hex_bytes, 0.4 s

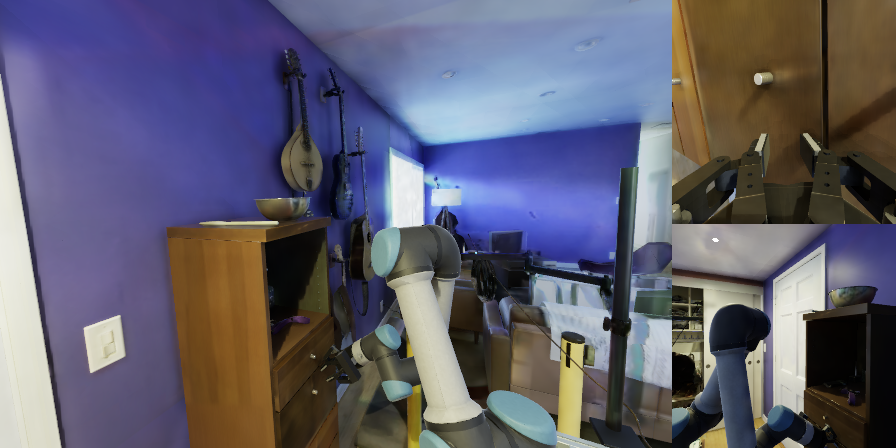R -58 614 890, -71 62 35, -54 -79 31, 30. Camera 677, 0 10 99, 100 5 0

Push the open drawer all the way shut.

7FD7C67AC8377FB7FEA4F
